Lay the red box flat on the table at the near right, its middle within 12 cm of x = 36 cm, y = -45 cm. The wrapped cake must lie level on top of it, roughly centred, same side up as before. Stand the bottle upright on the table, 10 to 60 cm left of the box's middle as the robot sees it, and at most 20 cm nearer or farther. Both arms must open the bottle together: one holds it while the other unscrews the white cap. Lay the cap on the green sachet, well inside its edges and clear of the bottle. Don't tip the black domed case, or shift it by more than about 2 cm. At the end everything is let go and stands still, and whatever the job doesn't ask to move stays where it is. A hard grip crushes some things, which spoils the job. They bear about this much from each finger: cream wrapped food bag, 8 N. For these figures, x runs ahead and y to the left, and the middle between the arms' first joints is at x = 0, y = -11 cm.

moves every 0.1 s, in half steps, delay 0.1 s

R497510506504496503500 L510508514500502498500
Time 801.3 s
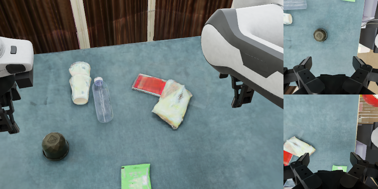C552 R556646366501600501517501401085e576561249 L431644348501600501520501402085e452560231

R496518514505490505500 L520518527499504496500
R490538525511480510500 L541536556499510490500
R488558531514472514500 L563556582498514486500
R482582542519462521500 L584576609495520481500
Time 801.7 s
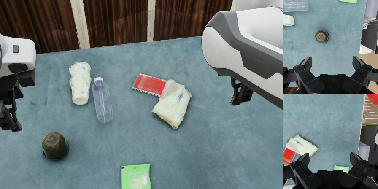C552 R556648370499600507523507403085e577560250 L434646352503600503518502402085e450558236

R475596547523456525500 L593588626493524479500
R472604553524452528500 L598596639491524479500
R472608555525450526500 L597598643491524477500
R472608557525450526500 L597598645491524477500
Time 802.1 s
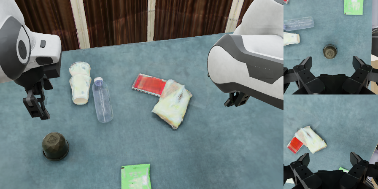C552 R552662380480596521545528415085e583558261 L449659371515599501506500400085e447553259

R472608559525450524500 L597596645491526477500
R473608561525450524500 L595594643493526479500
R477608561525450520500 L597594643495524479500
R479608564528450518500 L599594643495524477500
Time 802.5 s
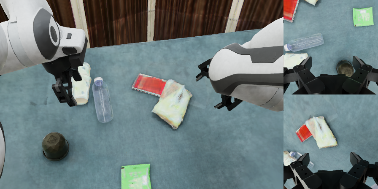C552 R548675386462588527557545432085e590556277 L461670387523597496495497400085e447555283

R480602570530450518500e572534690 L599594643497524477500
R479594574532450519500e594560679 L599594645497524477500
R477594576531448521500e622588669 L599594643497524475500
R479592566529452522500e630602650 L601594643495524475500
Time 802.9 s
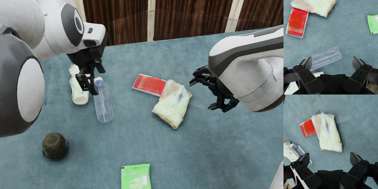C552 R547685395451583528566556450085e599559298 L474682406532594492483497401085e449565307

R472588555527456526500e639616631 L601594642495524475500
R468576538520464527500e631612603 L600592639495524475500
R466558526514476526500 L598590637496522473500
R469530516509486521500 L586580621495520475500
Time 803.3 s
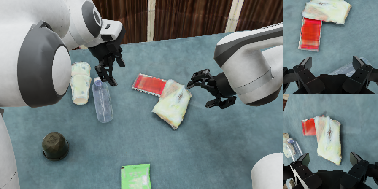C552 R546697401441577525570564469085e610568312 L488694424539591486472498404085e451581326

R478508515508492513500 L575570610497518477500
R486498512505496507500 L556552587499514482500
R491498509506498503500 L545538567500510486500
R493500505 L528522544499508490500
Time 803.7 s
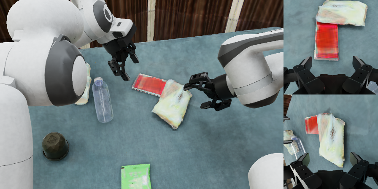C552 R544698402437573525567568471085e616574315 L496703436546587482466499406085e452598338

R491500505 L519512525499506492500
R492500503 L512506514501504494500
R492500501 L509504507
R494500501 L510504503
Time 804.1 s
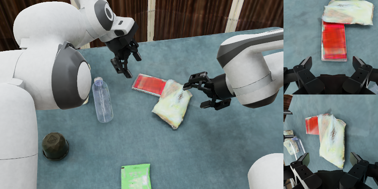C552 R543698402437573526568569473085e617575316 L497704440547586482465500406085e452604341

L510504501
L508506501
L506506501
R504500499 L504504503
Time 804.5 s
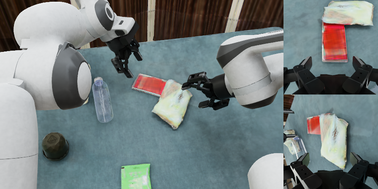C552 R542698403435572526567570473085e618576316 L498704439547586481463500407085e452604341

R506500499
R506500499
R506500499
R506500499
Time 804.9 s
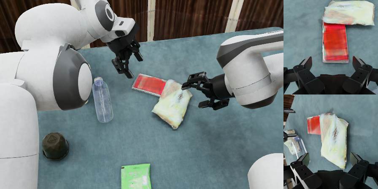C552 R542698403435572526567570473085e619576316 L499705440548586481463500407085e452605341

R504500499
hold
hold
hold
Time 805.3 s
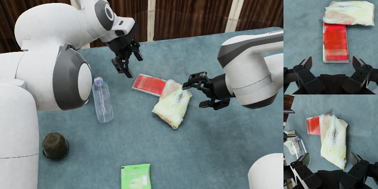C552 R543698403436572527567570473085e619576317 L499705440548586481464500407085e452606341

hold
R494514501 L507514493
R486528502 L514530488498498502500
R475544507 L518548484500496502500
R464556513 L521562483500494502500
R457556518 L518560488502494502500
R457550520 L511554493
